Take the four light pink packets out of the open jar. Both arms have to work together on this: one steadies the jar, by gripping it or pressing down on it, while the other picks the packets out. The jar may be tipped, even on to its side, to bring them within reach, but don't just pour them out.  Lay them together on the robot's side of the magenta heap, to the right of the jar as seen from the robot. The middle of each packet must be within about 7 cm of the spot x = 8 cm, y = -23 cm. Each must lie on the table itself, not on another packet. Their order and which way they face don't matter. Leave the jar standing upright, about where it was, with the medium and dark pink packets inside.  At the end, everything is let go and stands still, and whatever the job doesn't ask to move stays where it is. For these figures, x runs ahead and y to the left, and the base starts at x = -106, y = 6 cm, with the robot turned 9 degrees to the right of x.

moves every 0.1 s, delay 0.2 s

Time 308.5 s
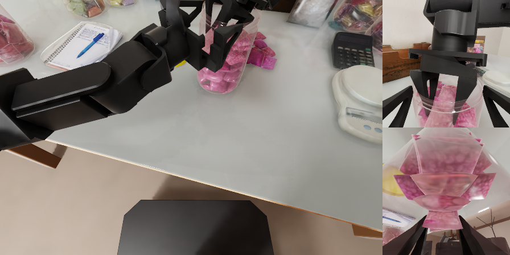C561 R512557335465593486539501408037e590499306 L515544334576490564565500424097e404556291

R500504498499499498494
R500504498500499498494
R500504498500499498494
R500503498499499499504
R500504498
R500503498
R500504498
R500503498
R500503498
R500503498
R500503498
R500504498
R500504498
R500504498
R500503498
R500503498
R501500499
R502497500
R504495501
R505492503
R505489505
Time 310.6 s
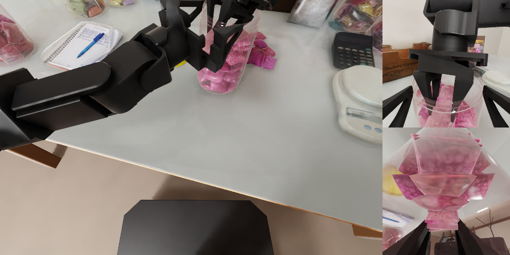C561 R512557335465593485541500409030e590499306 L515544334576490564564500424097e404556291

R505487507
R504487507
R503488508
R502490508
R502490508
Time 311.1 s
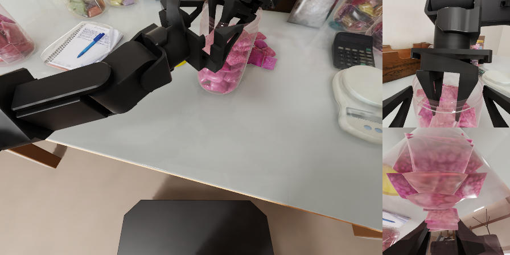C561 R513557333466593483542498409030e590498305 L515544334576490564564500423097e404556291

R502490508
R502490508502502500500
R502492507
R501496504
R501498502
hold
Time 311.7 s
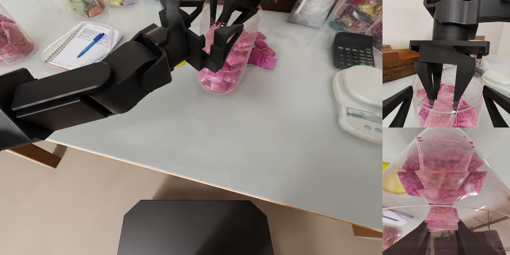C561 R514554335466593484541500409030e590496305 L515544334576490564564500423097e404556291

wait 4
R504490502
R508480503
R510473507
R510474507
R509475506
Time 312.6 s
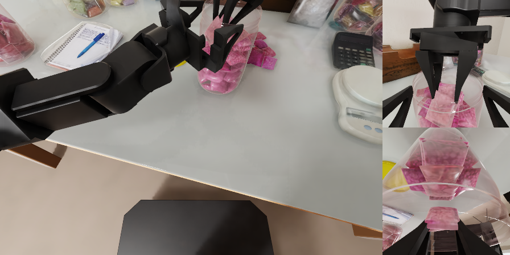C561 R515549335466593483542499409030e590493304 L515544334576490564564500423097e404556291

R507474504
R504472504
R501472502
R501484502
R500495502
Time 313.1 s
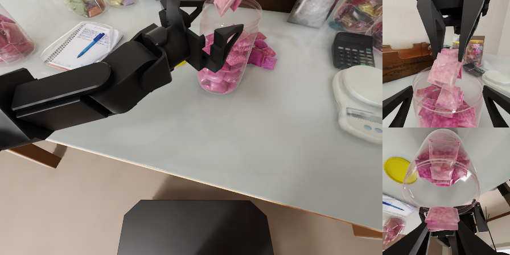C561 R519535337466592484541499409030e589483300 L515544334576490564564500423097e404556291

R498503500
R497504499
R497504498
R497503498
R498503498
R498503499
R499503499
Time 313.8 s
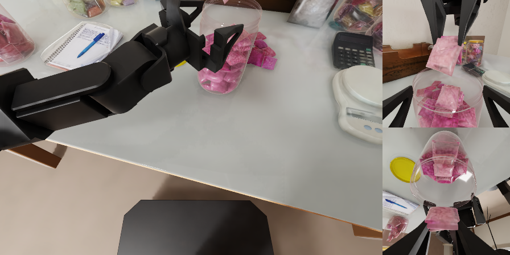C561 R519532337466593485541500409030e588479299 L515544334576490564564500423097e404556291

hold
hold
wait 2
R514500496500508502500
R527499494500515505500
R542499487500516507500
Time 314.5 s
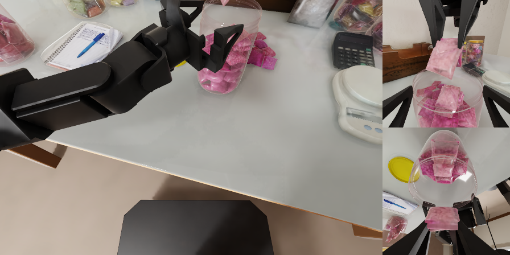C561 R518533338465593485538500408030e590480298 L515544334576490564564500423097e404556291

R543496489500518508500
R536497486501516507500
R532496485501515506500
R529499486501516506500
R528503488501517506500
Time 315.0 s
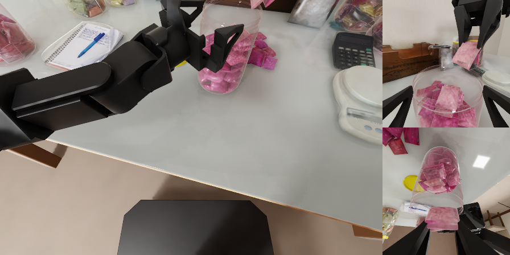C561 R535534335453588497507501400030e611484287 L515544334576490564564500423097e404556291

R526514487501514505500
R525522487501512505500
R517531489499507504500
R511539490498503501500
R507541493499502500500
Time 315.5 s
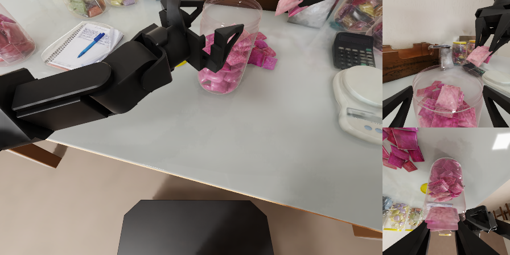C561 R547539332445582514480503402030e626490273 L515544334576490564564500423097e404556291

R504525493
R504525493498502501500
R503529497500503501500
R503540495499502501500
R503528493
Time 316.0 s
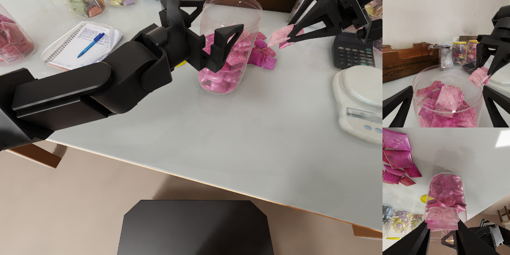C561 R549554332444582516476503403030e629497273 L515544334576490564564500423097e404556291

R503526495498502500500
R502528498500503501500
R502534495
R502528493498501500500
R502520497
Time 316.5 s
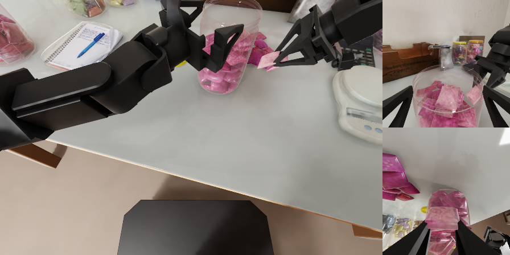C561 R549570332444581518472502404030e629503275 L515544334576490564564500423097e404556291

R501516498
R502516498
R503514499
R503511500
R502509500
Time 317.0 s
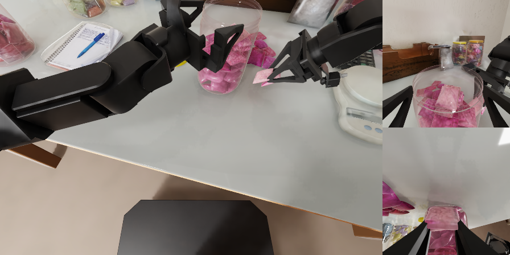C561 R549579330443581517472500404030e629508277 L515544334576490564564500423097e404556291

R502509501
R502509502
R502510502
R503507503
R503504502500501500519
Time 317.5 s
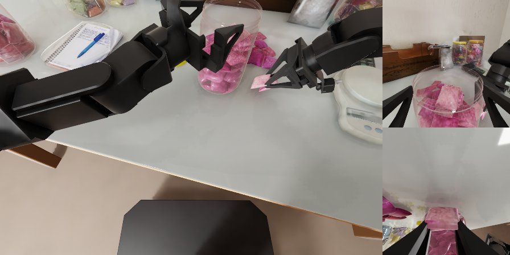C561 R549583329443580517472500404030e629509277 L515544334576490564564500423097e404556291

R503502503501502500519
R504502503501501499513
R503501501
R503501501
R503501502
